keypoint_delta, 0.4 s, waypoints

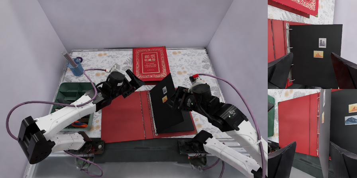R 179 627 302, -41 61 68, 87 49 9, 64. L 3 629 395, 53 49 69, 63 -77 7, 80. Camera 852, -2 86 52, 100 2 0

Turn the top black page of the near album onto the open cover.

R433490496490463505455483501 L500500500503497500497504500
